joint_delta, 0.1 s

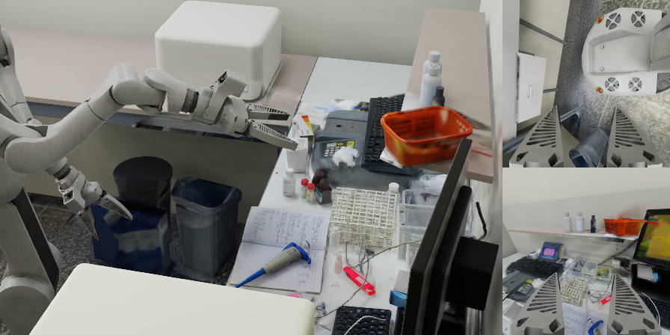R joints -67 -2 -5 -113 13 -62 -10, 515 -171 384, 92 7 -38, 5 -100 -5, 119. L joints 102 38 54 -87 35 36 4, 15 224 -164, 54 -1 -84, -84 0 -54, 119. Base. Camera 329 -1732 1256, 5 85 -53, 100 -6 0

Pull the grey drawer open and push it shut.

R510486474412605438425500
